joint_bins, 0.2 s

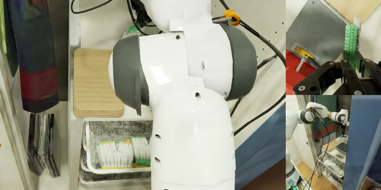R joints 11 44 -19 -70 12 114 44, 751 -27 188, 0 -2 -100, 77 64 -1, 17. Camera -10 184 885, 55 -22 -81, -9 -98 20

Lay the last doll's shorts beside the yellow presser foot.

129 130 120 127 134 128 173 0
